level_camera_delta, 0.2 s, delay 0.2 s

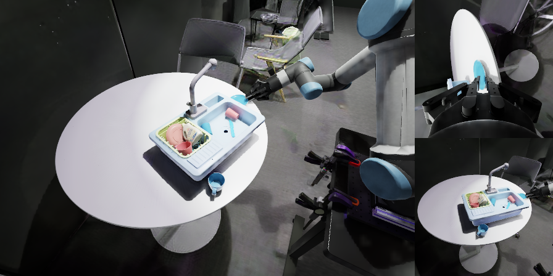R 213 627 843, -82 57 -6, 57 82 2, 16. Camera 658, 0 74 67, 100 0 0

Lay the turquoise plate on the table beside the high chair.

R508501499500500500503
